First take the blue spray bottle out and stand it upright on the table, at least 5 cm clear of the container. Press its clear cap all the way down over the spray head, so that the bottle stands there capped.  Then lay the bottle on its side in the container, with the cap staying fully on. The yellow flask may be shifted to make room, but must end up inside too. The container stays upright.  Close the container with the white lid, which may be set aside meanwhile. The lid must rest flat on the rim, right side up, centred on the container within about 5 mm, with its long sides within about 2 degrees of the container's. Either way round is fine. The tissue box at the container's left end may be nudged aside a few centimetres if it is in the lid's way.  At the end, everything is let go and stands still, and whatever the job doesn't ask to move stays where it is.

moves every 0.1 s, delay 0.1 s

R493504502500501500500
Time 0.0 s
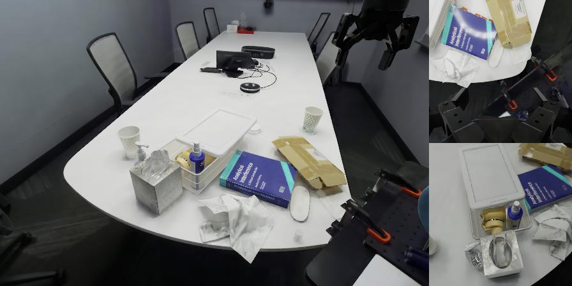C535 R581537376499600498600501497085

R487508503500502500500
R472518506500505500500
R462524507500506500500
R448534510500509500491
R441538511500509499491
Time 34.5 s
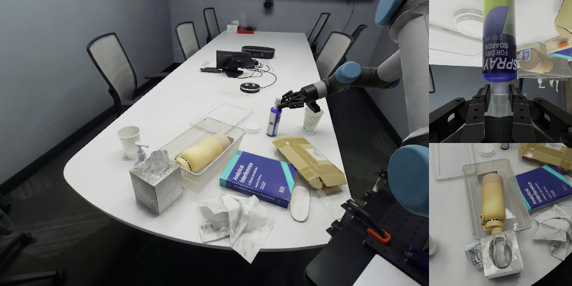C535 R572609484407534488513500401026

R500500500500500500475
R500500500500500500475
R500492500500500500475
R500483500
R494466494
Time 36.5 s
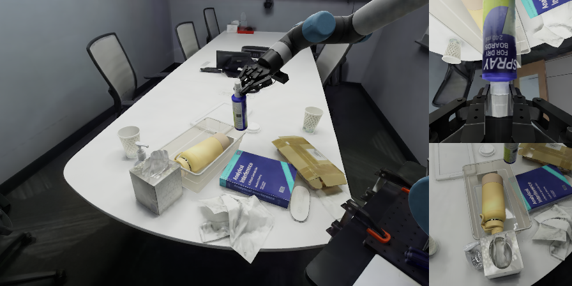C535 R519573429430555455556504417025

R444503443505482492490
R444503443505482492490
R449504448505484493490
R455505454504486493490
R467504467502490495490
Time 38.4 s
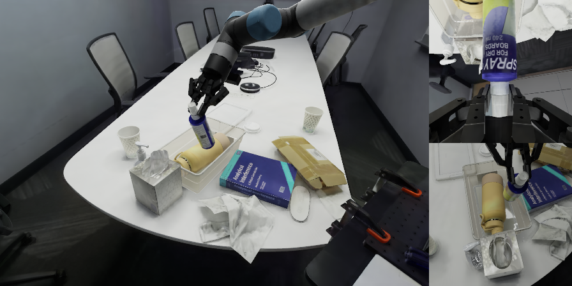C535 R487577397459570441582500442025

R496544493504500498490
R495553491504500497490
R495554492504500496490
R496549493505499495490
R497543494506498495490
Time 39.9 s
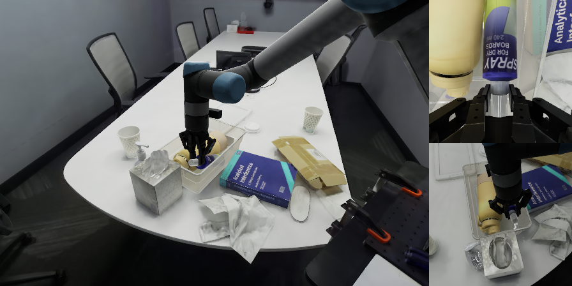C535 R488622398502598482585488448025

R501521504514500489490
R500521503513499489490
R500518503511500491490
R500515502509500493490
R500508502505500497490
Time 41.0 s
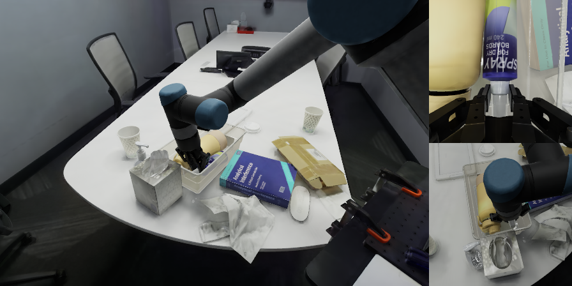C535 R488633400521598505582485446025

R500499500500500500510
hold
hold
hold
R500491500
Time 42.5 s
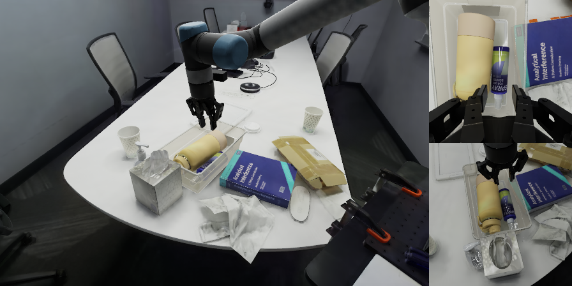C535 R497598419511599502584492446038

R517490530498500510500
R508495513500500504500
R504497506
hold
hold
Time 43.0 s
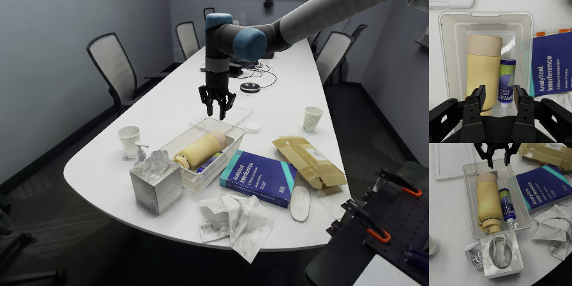C535 R503595429500600500584500445040

hold
R504502508
R507505516
R514512534501500502500
R519517547
R526523563502500503500
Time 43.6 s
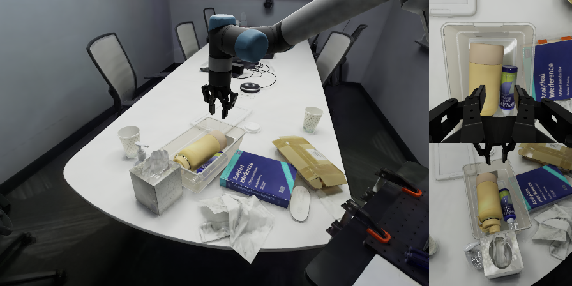C535 R506597436499600501584502445040

R528526569502501503500
R531529574502501504500
R530528573502501504500
R531528574502500503500
R531529573502500503500
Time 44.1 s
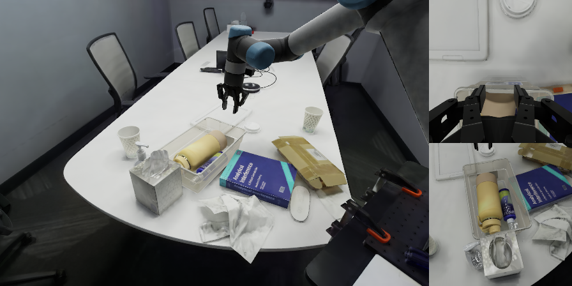C535 R518607467493600504583508445040

R531529574502500503500
R531529573502501504500
R530529573502501503500
R531530572502501503500
R526534561501500503500
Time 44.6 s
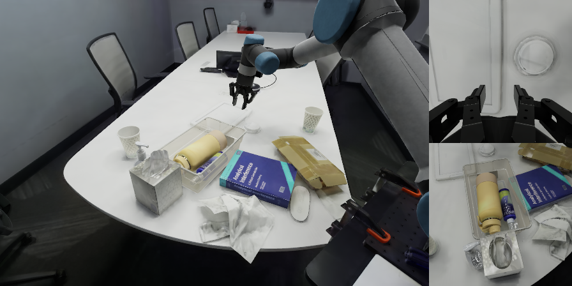C535 R533620504488599509582515445040

R523540549501500503500
R513538526
R507533512
R502520501
R501510501
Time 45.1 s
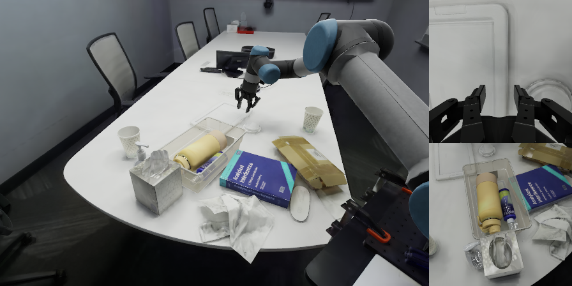C535 R538633516485598510582518445040

R501503500
R501503500
R501504500
R501504500
R501503500
hold
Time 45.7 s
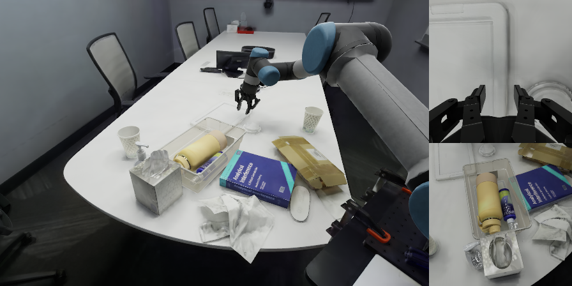C535 R538634517485598510582518445040

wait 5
R495504494
R491508489
R485518483
R482523482
R485523488
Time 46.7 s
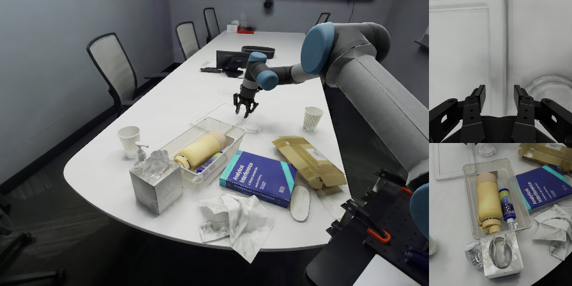C535 R535639513485598510582518445040

R491520495
R496511500
R497505499
R497500499
R497500499
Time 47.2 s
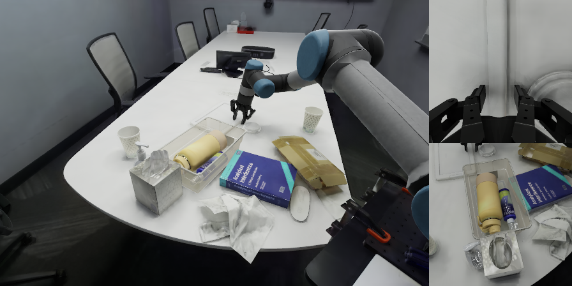C535 R533646511485598510582518445040

R497499499500500500460
R497499498500500500460
R498499499500500500461
R499501499500499499473
R499501498499499499473
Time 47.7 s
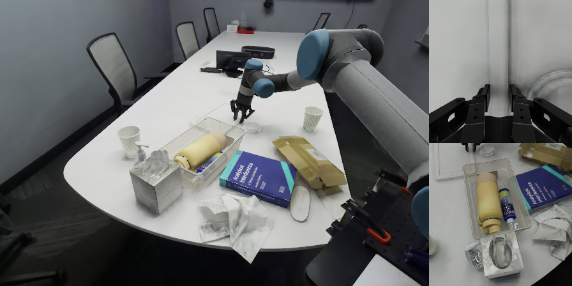C535 R533645511485598510582518445026

R499501498499500500474
R500502498
hold
hold
hold
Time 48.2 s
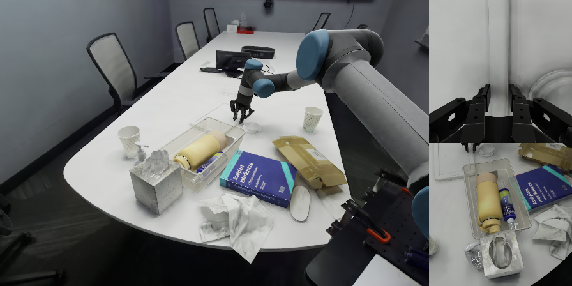C535 R532645511485598510582518445026

R501493499
R501484499
R501463499
R501446500
R500428497
R499420493
R495432469
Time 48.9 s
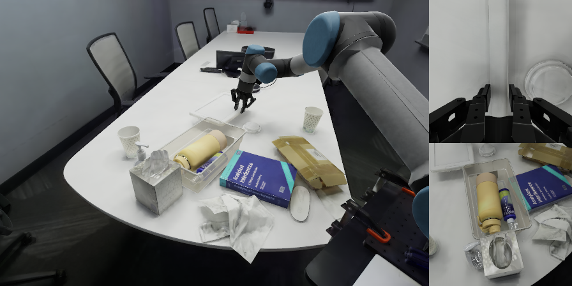C535 R532623509485599509582517445026

R491447448
R488474428501499501490
R487487424
R487498421
R487498421
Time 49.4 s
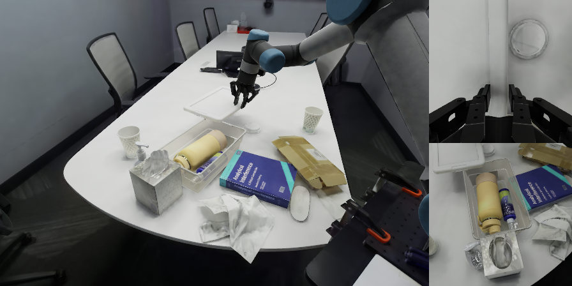C535 R529612483485598509582518445026

R487497422
R486498422
R486498422501499501490
R486498422
R488498429
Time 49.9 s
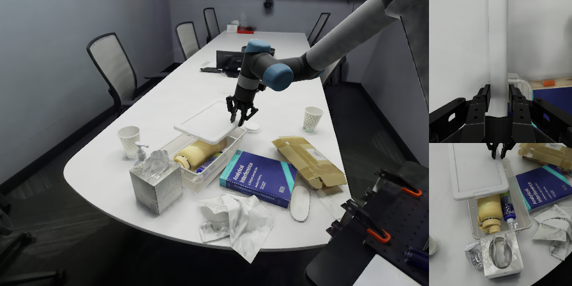C535 R523614443484598509582518446026

R489499436501500501490
R492498454
R494497468
R497496487
R498496495
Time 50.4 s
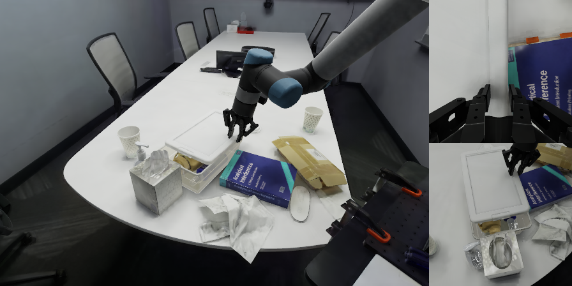C535 R520615423484598509582519446026

R499495501
R499495501
R499497501
hold
hold
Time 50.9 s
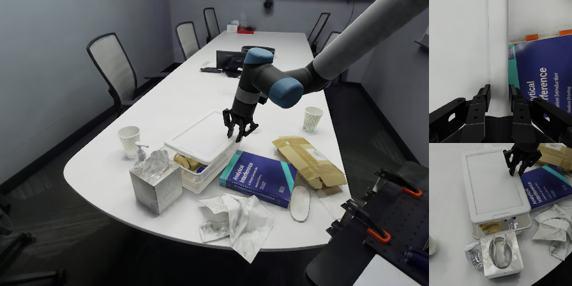C535 R519614423483598510582519446026

hold
R496500495
R493501489
R490503484500500501490
R489504483
R490506485500500502490
R492508487
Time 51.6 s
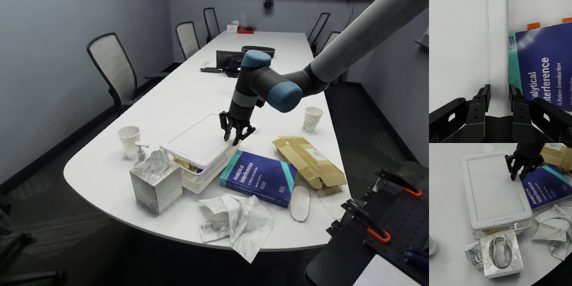C535 R516614418482598510582520446026

R495508490
R496506491
R497506492500500501490
R497507493501500501490
R497508496
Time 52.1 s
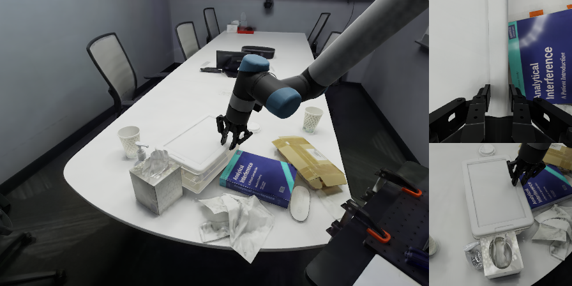C535 R513616414480597511581523447026

R497508499502500499490
R498507501
R497505502500500498490
R498505502498500496490
R499506501497500494490
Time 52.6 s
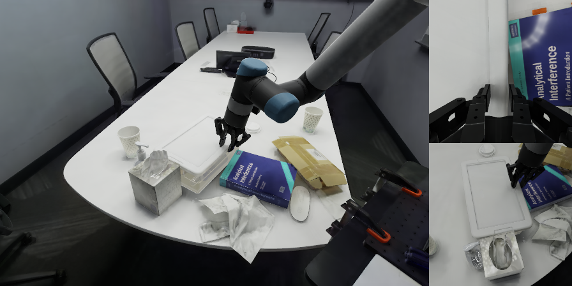C535 R512618414482598512582522447026

R500506500498500496490
R500504499
R500503499
R500503499
R500503499
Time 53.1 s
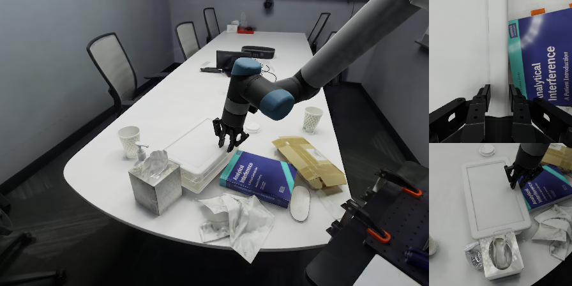C535 R512618414485598511583518447026

R500503499
hold
hold
R500500500499500500514
R500498500500500500512
R500498500500500500512
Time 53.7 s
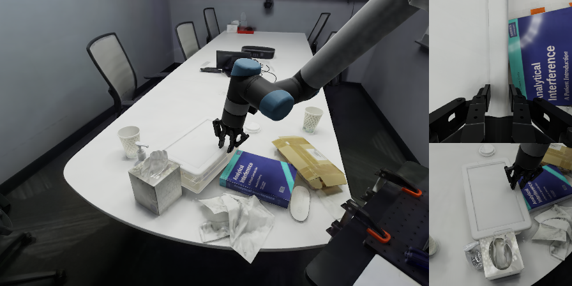C535 R512619414486598510583518446029

R501498501500500500506
R502492500
R502485500
R506470502
R510460505
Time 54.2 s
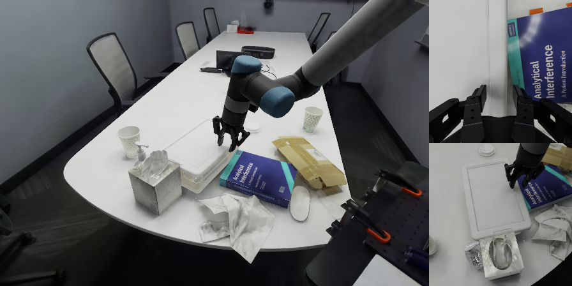C535 R512616414486599510583517446038

R515453511
R516455514
R514464514
R510473510
R505486506
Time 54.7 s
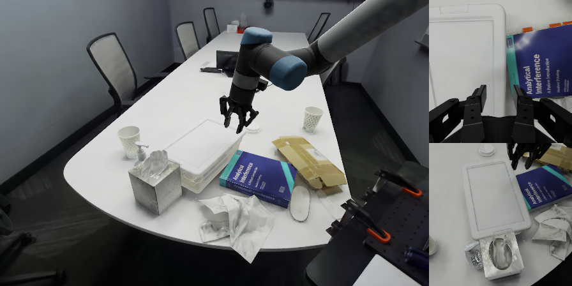C535 R517599417486599509583517446038

R502492504
R501496503
R501497502
R501497502
R501497502
R501498502
hold
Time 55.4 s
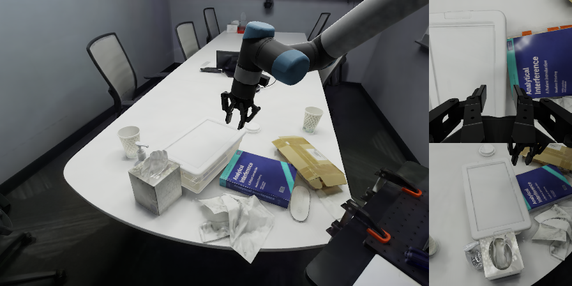C535 R518597418486598510583517446038

hold
hold
hold
hold
hold
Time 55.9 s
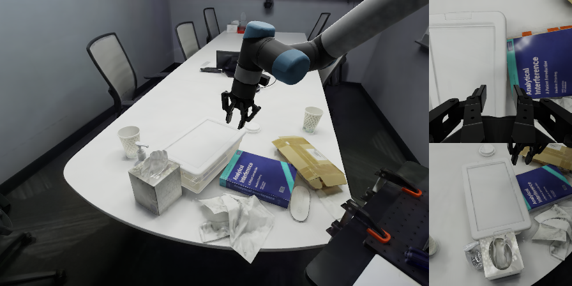C535 R518597419486598510583517446038

hold
hold
hold
hold
hold
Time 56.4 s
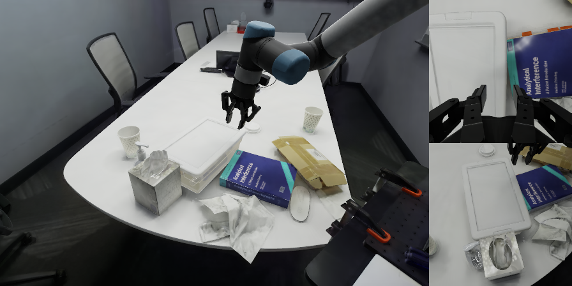C535 R518597419486598510583517446038

hold
hold
hold
hold
hold
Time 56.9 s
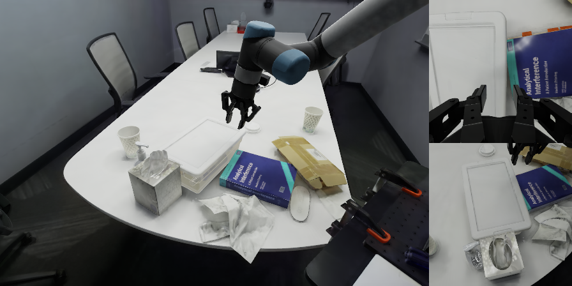C535 R518597419486598510583517446038

done
